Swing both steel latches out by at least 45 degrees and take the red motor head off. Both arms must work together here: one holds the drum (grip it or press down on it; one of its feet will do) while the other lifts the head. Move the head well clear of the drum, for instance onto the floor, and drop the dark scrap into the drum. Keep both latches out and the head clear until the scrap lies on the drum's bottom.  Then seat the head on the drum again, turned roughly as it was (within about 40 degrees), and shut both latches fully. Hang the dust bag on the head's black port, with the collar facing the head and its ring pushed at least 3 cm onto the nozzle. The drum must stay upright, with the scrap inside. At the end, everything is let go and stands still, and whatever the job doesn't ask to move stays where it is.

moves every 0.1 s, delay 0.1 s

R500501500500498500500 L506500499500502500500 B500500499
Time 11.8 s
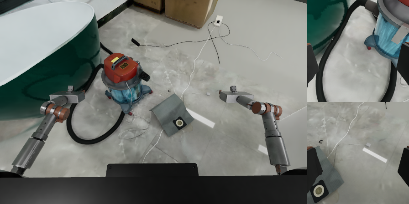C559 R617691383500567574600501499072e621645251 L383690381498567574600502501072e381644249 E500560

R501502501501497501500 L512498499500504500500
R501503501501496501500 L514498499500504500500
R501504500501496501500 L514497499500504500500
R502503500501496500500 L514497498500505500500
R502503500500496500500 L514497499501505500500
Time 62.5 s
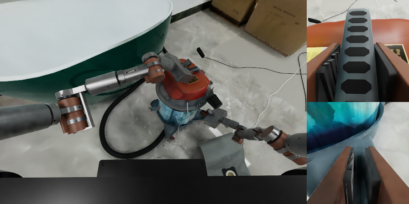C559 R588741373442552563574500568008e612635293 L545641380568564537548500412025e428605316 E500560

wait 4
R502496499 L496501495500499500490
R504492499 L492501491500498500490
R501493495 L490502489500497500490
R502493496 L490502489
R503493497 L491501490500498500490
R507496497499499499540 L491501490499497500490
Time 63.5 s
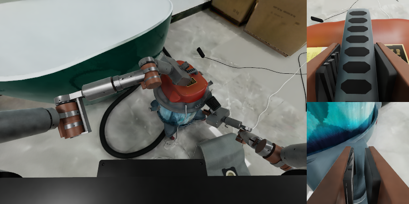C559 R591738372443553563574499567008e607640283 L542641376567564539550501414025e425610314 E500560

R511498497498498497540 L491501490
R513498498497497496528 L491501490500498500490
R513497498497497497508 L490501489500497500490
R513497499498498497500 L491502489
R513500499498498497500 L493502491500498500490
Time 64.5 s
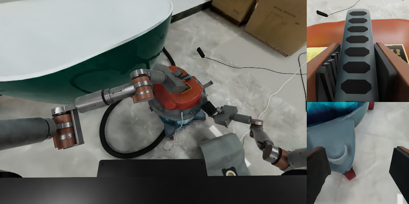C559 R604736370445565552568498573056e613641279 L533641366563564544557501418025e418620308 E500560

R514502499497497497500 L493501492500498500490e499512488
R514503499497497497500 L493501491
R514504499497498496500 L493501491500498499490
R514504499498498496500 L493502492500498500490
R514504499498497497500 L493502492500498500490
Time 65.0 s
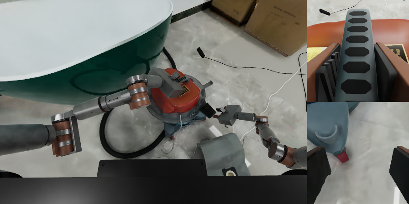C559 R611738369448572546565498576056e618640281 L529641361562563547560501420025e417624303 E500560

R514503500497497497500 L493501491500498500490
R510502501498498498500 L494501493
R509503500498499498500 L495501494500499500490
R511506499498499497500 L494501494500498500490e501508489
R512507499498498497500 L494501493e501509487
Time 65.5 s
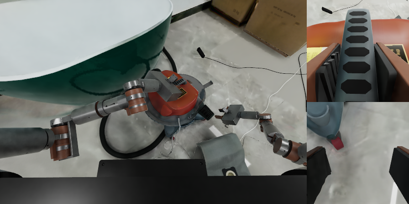C559 R617740368450576541562499579056e623638285 L526641358560563549562501422025e416627300 E500560

R512506499498498497500 L494501492499498500490
R513505500498498497500 L493501492
R513506500497498498500 L493501492500498500490
R513506500497498498500 L494501493
R513504501498498497500 L494501492500499500490
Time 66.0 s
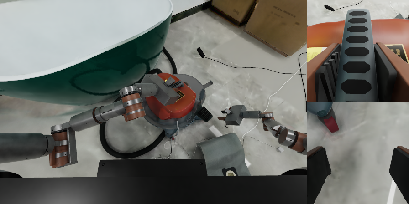C559 R624744367453581535559499581056e628633293 L523641354558564550565501424025e415630295 E500560

R512505501498498497500 L494501492500498500490
R512506500498498497500 L494501493e502511489
R512503504498499498500 L494501493500498500490e503514490
R513508499498498497500 L494501492
R513508499498498497500e508503507 L494501492500499499490
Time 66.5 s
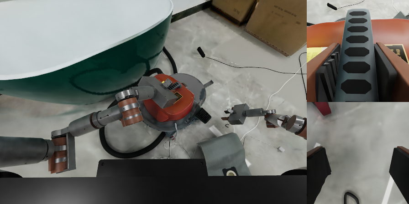C559 R631745365456585530556499583056e633625300 L520638349557564552567501426025e416632291 E500560

R513507499497498497500e507503508 L494501492500498500490
R508504500 L496502495
R502502501 L496502494
L493500492500498499490
L492501491
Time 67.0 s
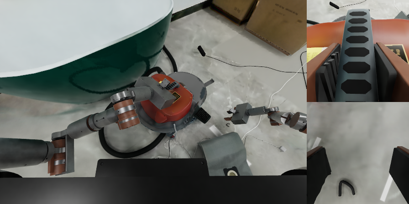C560 R637745364458587526552500585056e638624302 L519636344555564555570501429025e419634285 E500560

L493502491500498500490
L493501492e502507487
L494501493500499500490e503506487
L496501494
L496501495500499500490
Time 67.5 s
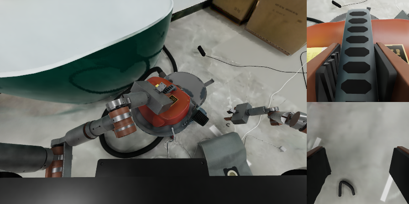C560 R637745364458587526553500585056e638623302 L515636340553563556572501431025e418637279 E500560

L496501495
L496501495500499500490
L497501496
L497501496500499500490
L497501496e504504491
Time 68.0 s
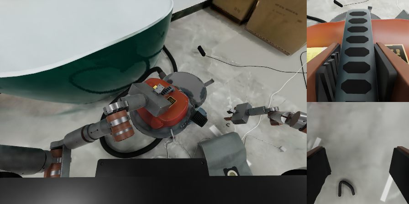C560 R637745364458587526553500585056e638623302 L513636338552563557573501432025e418638277 E500560

L497501496500499500490e504504491
L498501497
L498501497
L498501497
L498501497500499500490
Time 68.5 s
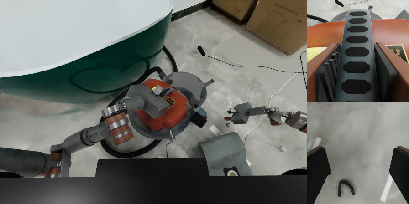C560 R637745364458587526553500585056e638623302 L512636336552563558574501433025e418639274 E500560

L498501498
L498501497
L498500497e504502493
L498500497499499500490e504502493
L498501497
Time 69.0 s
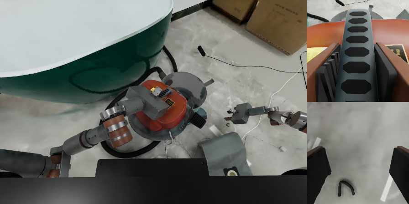C560 R637745364458587526553500585056e638623302 L511636335551563558575501434025e418640273 E500560

L498501498
L499501498
hold
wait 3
R501506500
R503512501
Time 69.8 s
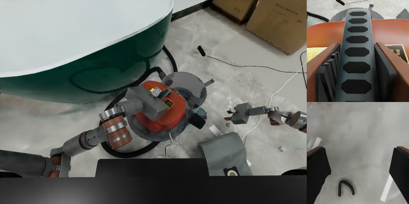C560 R637745364458587526553500585056e638624302 L510636334551564558575500434025e419641272 E500560

R503515502
R503515502
R502514502
R503514501 L500496499
R503514500 L500495500
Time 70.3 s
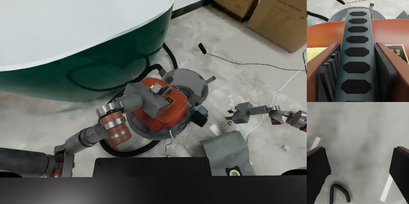C560 R634745368459587526554500584056e634624306 L506631340551564557574500433025e417639281 E500560

R503515499 L500495500
R503512499 L499495500
R503507496 L500495499
R502502492 L500494499
R502501490e493529465 L499494500
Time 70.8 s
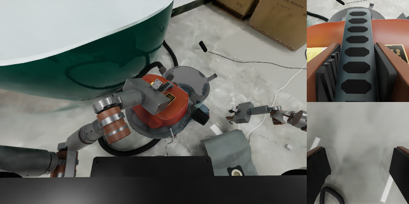C560 R638743361458587526553500585056e638623298 L509624332551563558575500433025e424636275 E500560

R502499492e492531464 L499495500e506499502
R500505489 L501498500
R501502492
R502501494
R502501493
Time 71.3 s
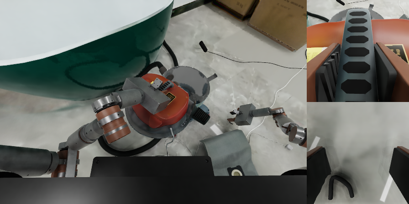C560 R639743358459587526553499585056e636631288 L509623332551564558575500433025e425636275 E500560

R501501494
R501501495
R501501496
R501501496
R501501496
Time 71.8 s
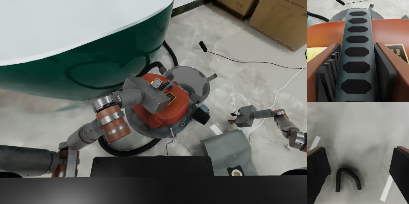C560 R640743355459587526553500585056e636633284 L509622332551564558575500434025e425636275 E500560

R501500497
R501500497
R501501497
R501501497
R500501497
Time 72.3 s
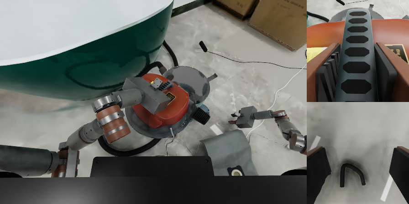C560 R641743354459587526553500585056e636634282 L509622332551564558575500434025e425636275 E500560

R501501496
R501501496
R500501498
R500500498
R501500497
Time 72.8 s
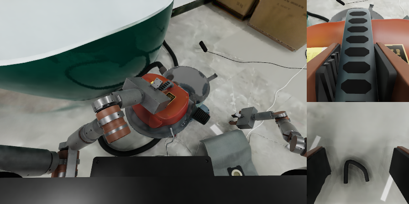C560 R641743352459587526553500585056e636635280 L509622332551564558575500434025e425636275 E500560

R501501497
hold
hold
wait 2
R500502500
R500503499
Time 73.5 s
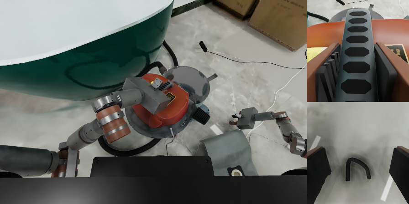C560 R641743351459587526553500585056e636635279 L509622332551564558575500434025e425636275 E500560

R500503499
R500503499
R500503499
R500503500
R500503500
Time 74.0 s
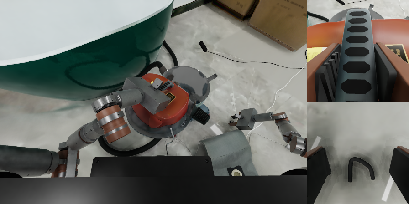C560 R641744351458587526553500585056e636635280 L509622332551564558575500434025e425636275 E500560

R500502500
R500502500
R500503500
R500503500
hold
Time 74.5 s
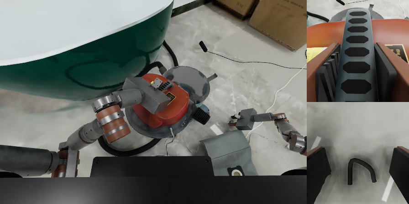C560 R641745351458587526553500585056e636634281 L509622332551564558575500434025e425636275 E500560

hold
hold
hold
R500500500500500500460
R500500500500500500460
R500501500500500500477
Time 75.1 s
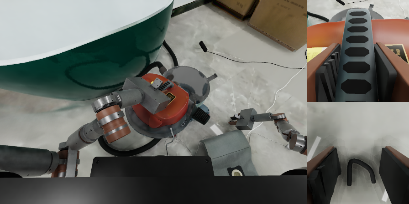C560 R641745351458587526553500585031e636634282 L509622332551564558575500434025e425636275 E500560

R500501500500500500489
R500500500500500500489
R500500500500500500489
hold
hold
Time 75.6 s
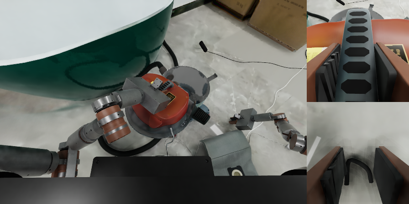C560 R641745351458587526553500585026e636634282 L509622332551564558575500434025e425636275 E500560

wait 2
R500498500 L495500496500499500490
R500495500 L491500491
R500495500 L492501490
R500492499 L494501491
R500488499 L494501492500499500490e494502501
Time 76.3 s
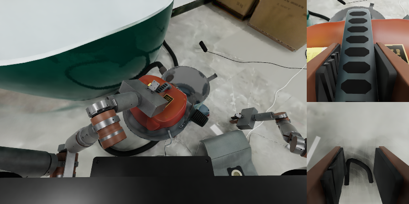C560 R641743352459587527553500585026e636635279 L506622329551563558575501434025e424637273 E500560

R500487498 L493501493e494502501
R500488499 L494501493
R500489499 L495501494
R500488499 L496501495
R500487499 L496501496
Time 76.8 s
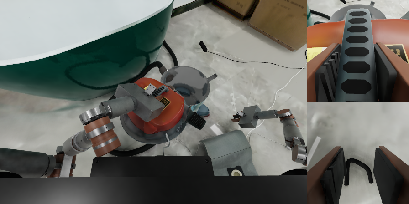C560 R641736352458587526553500585026e637638272 L503622326550563559576501435025e422638272 E500560

R501487499 L496501495
R501487499 L496501495e507504480
R500487500 L497501495500499500490
R500489500 L497501496
R500489500 L497501496
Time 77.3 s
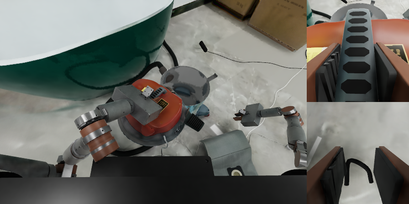C560 R641729351458587526553500585026e638639268 L501622323550563559576501435025e425640264 E500560

R499488499 L497501495
R498487500500501500490 L497501495
R498487500 L497501495
R498487499 L496501495
R498487499500501500490 L496501495
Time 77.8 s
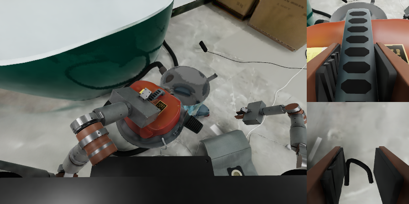C560 R640722351459587527554500584026e638639264 L499622321550563560576501435025e427640256 E500560

R498484500e500495494 L496499495e503495481
R497485500500503500490e499493494 L496499496e497494486
R496485500500504500490e497494492 L497500495499499500490e493495492
R495485499499503500490e497500491 L497499496e501497490
R495486499499503500490 L497499496
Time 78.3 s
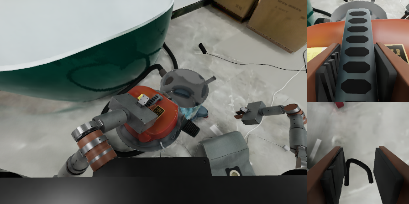C560 R636722358460587528558500582026e634641269 L495629326550563559576501435025e419643256 E500560

R495486499500503499490 L497500495
R497490499 L497499497e497497495
R500497500
Re501503499 Le504502501
Re501505498 Le506504502
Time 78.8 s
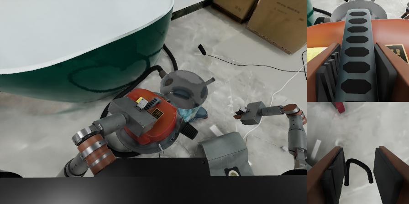C560 R639721352462588529560500580026e637642261 L498632320549563559577501436025e422644246 E500560

Re501506498 Le506504502
R497492500500503501490
R494484500500505501490
R488467500499508500490
R483452499498512499490
R481448499499512498490
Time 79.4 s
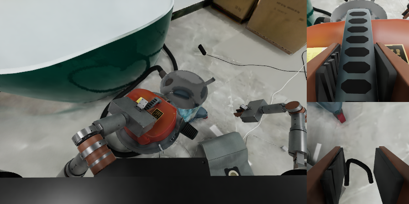C560 R636710353464588532568501573026e635643258 L499632320549563559576501436025e422644246 E500560

R481449499499512498490
R481447499499512499490
R481447500500512499490
R481448501500513498490
R480449502499513499490e491499513
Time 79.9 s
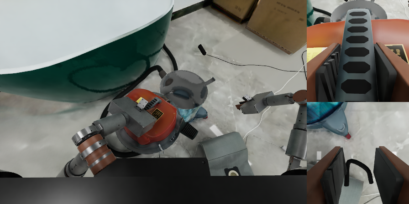C560 R625683352475590536583501555026e627645256 L499632320550563559576501436025e422644246 E500560

R476456505499512499490e489498518
R472462508500512498490
R476476508500507499490
R484488506
R488492505
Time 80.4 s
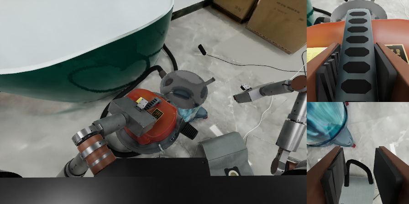C560 R614665354484591539592500539026e620645264 L498632320549563559577501436025e422644246 E500560

R488493505
R487493505
R487493504
R490494504e502498504
R490496505e503498503
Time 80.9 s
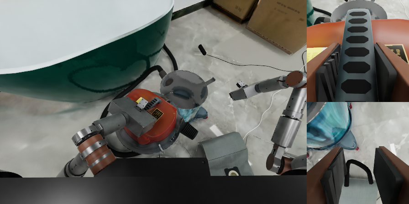C560 R608663356484591539592500538026e617644268 L499632320549563559577501436025e422644246 E500560

R489498505
R487498505
R487498505
R486498506
R486498506
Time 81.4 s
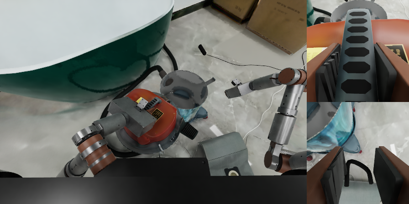C560 R602662359484591539592500539026e615644270 L499632320549563559577501436025e422644246 E500560

R486498506
R490499504e501498503
R490499504e502498502
R489499505
R487499506
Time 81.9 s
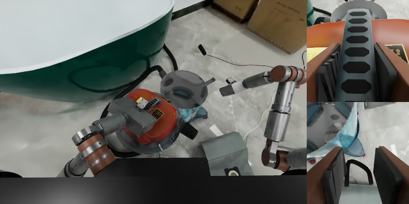C560 R595662361484591539592500539025e613643273 L499632320550563559577501436025e422644246 E500560

R486499506
R486499506
R487499506
R487500505
R487500505
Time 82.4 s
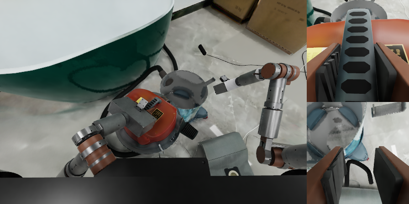C560 R589662364484591539592500539025e609642275 L499632320549563559577501436025e422644246 E500560

R487499506e499497504
R487499506e500497505
R487499506
R487499505
R486499506
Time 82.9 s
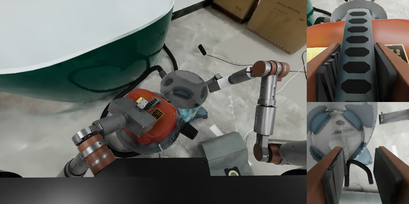C560 R582662367484591539592500539025e606641278 L499632320550563559577501436025e422644246 E500560

R486500506
R486499506
R487499505
R487499505
R487499506
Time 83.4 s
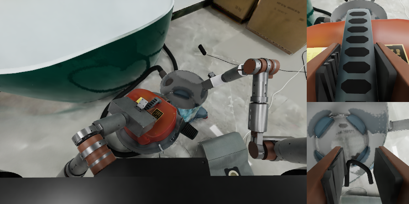C560 R575662370484591539592500539025e602640280 L499632320550563559577501436025e422644246 E500560

R487499506e497497505
R487499506e498497505
R486499505
R486499505
R486499506
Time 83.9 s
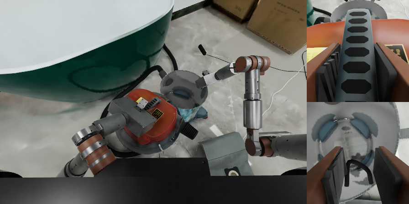C560 R568663373484591539592500539025e599639282 L499632320550563559577501436025e422644246 E500560

R488500506
R488501506
R487501505
R487501505
R487502506
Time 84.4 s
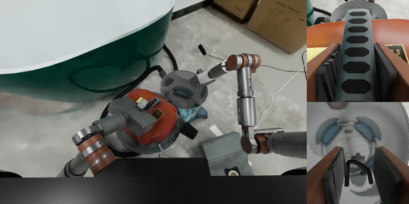C560 R562663376484591539592500539025e594637284 L499632320550563559577501436025e422644246 E500560

R487503506
R487502506
R489501504
R491504504
R492509504
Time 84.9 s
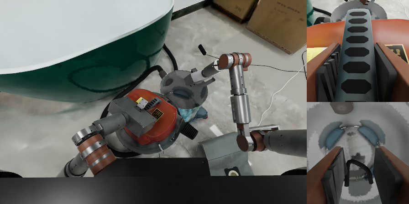C560 R556665378484591539592500539025e591636286 L499632320550563559577501436025e422644246 E500560

R491510504
R491509504
R492510504
R494507503
R496508502
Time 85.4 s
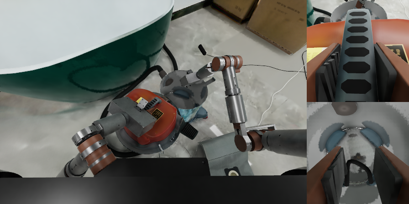C560 R551671381484591539592500539025e588635286 L499632320550563559577501436025e422644246 E500560

R497511502
R497513502
R497512502
R498511501
R498510501
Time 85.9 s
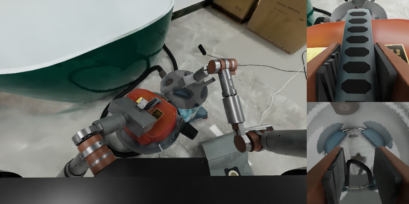C560 R550676382484590539592500539025e588635285 L499632320550563559577501436025e422644246 E500560

R498508501
R498507501
R499507501
R499507501
R499506501
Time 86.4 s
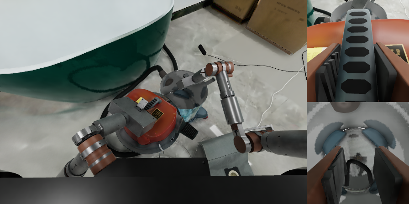C560 R549681383484590539592500539025e587635285 L499632320550563559577501436025e422644246 E500560

R499505500
R498504500
R499504501
R499503501
R499503500
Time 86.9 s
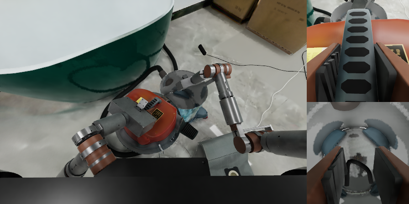C560 R548684383484590539592500539025e587635284 L499632320550563559577501436025e422644246 E500560

R499502501
R500502501
R499502500
R499502500
R499502500e505500501
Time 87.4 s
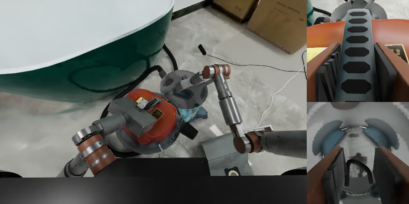C560 R548685384484591539592500539025e587635284 L499632320550563559576501436025e422644246 E500560

R500502501e505500501
R501503501
R500502501
R499502500
R499502500
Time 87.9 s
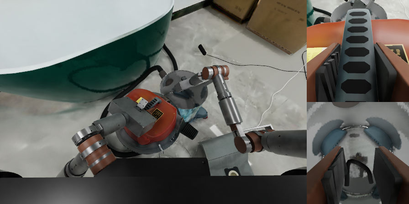C560 R547687384483591539592500539025e588635285 L499632320550563559576501436025e422644246 E500560

R500502500
hold
hold
hold
hold
R500499500500501500536
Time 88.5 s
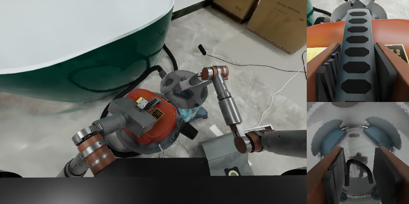C560 R547688384483591539592500539025e588635285 L499632320550563559576501436025e422644246 E500560

R500499500500501500536
R500499500500500500519
hold
hold
hold
